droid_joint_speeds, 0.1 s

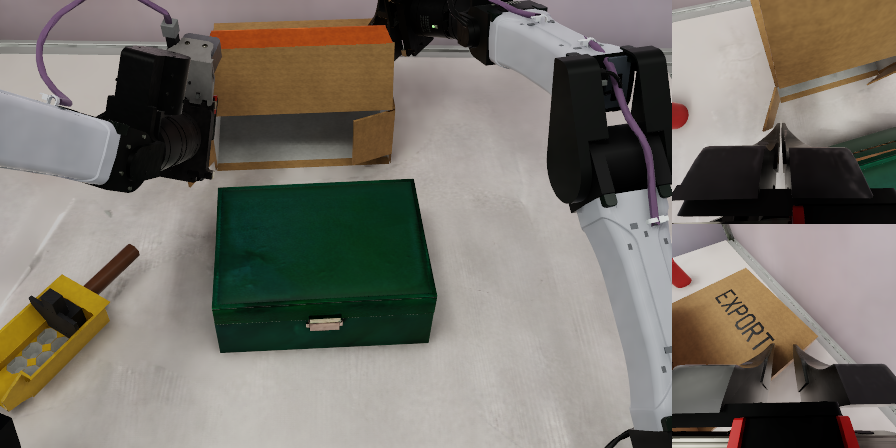R joints 13 151 132 -2 -40 -16, 644 -51 115, 55 79 -28, 83 -56 3, 30. L joints -23 100 52 13 -8 -4, 433 162 75, 82 -16 -55, -20 -98 -2, 0. Camera -246 -5 699, 67 0 -74, 1 -100 1

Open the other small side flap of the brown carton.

[0.00, 0.00, 0.01, -0.01, 0.00, 0.00, 0.64, -0.13, 0.22, 0.23, 0.17, 0.25, 0.15, 1.00]
